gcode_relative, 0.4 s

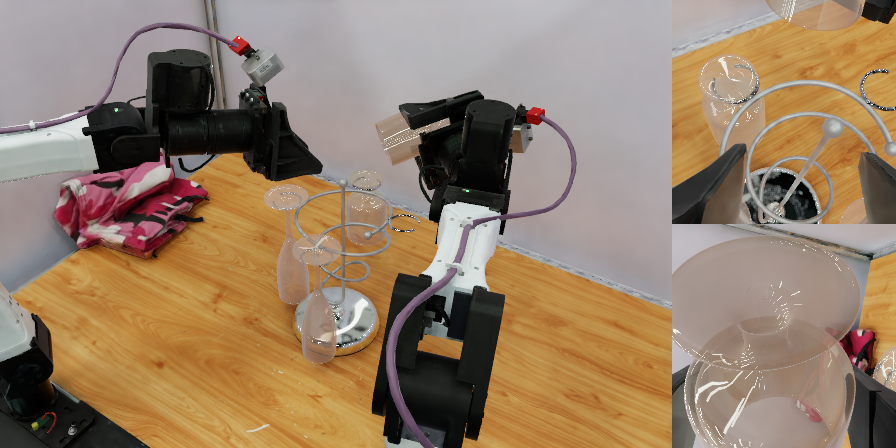R 505 -53 357, 74 67 -4, 16 -24 -96, 67. L 370 49 351, 81 -56 -18, -55 -83 14, 55. Camera -237 -397 820, 66 43 -62, 55 -84 0

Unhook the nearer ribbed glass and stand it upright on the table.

T1 G91 G1 X-29.6 Y59.9 Z13.9 A6.5 B6.5 C4.3 S51.6
T2 G91 G1 X4.2 Y44.0 Z18.2 A-5.3 B-14.2 C0.7 S93.2
